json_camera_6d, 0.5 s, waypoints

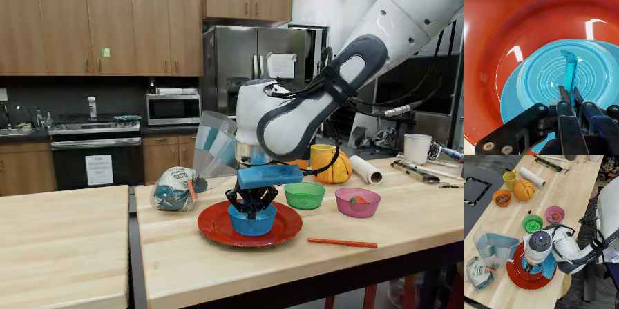R 46 162 786, -2 93 37, -97 8 -25, 8. Camera 373, -1 -97 -24
{"arm": {"position": [0.046, 0.162, 0.786], "rotation": [0.257, 0.363, -0.896, -0.966, 0.077, -0.246], "gripper": 0.008}}

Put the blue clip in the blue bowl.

{"arm": {"position": [0.047, 0.161, 0.788], "rotation": [0.255, 0.363, -0.896, -0.967, 0.077, -0.244], "gripper": 0.003}}
